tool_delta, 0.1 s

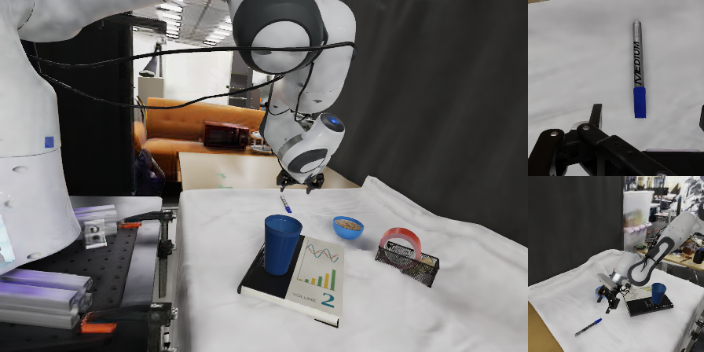R 153 328 908, -7 78 62, 99 0 12, 89. Camera 429, 4 30 95, 99 -14 0

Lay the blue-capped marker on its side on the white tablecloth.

done
